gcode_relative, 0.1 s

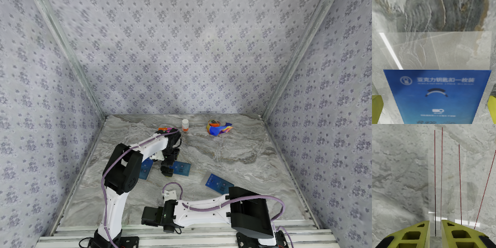R 115 65 16, 35 1 -94, 17 -98 5, 9. L 347 71 14, -6 -14 -99, 97 -25 -3, 92. Camera -76 25 811, 68 -3 -73, -3 -100 1

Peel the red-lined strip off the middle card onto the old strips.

T1 G91 G1 X-0.1 Y-0.4 Z-0.3 A-0.2 B0.3 C-0.1 S0.0
T2 G91 G1 X0.0 Y0.0 Z0.0 A0.0 B0.0 C0.0 S93.0
